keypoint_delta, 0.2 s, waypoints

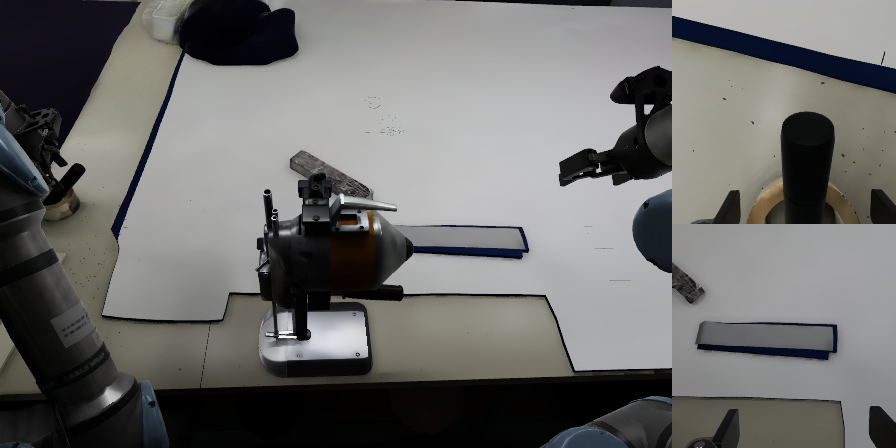R 430 477 516, -3 88 47, 100 1 6, 88. L -654 806 813, 24 97 6, 27 0 -96, 87. Camera 896, 4 76 65, 100 -5 0

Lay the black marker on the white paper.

L505519500491501539513501462
